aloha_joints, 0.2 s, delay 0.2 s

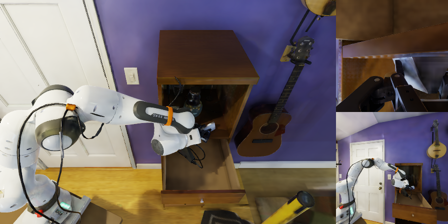R joints -51 30 4 -99 129 158 -140, 575 564 -363, 42 82 -40, -89 46 0, 34. Camera 624 -75 401, -26 64 -72, 92 38 0
[-0.883, 0.526, 0.074, -1.727, 2.243, 2.766, -2.444, 0.40]

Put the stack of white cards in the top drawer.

[-0.929, 0.462, 0.067, -1.773, 2.109, 2.762, -2.319, 0.00]
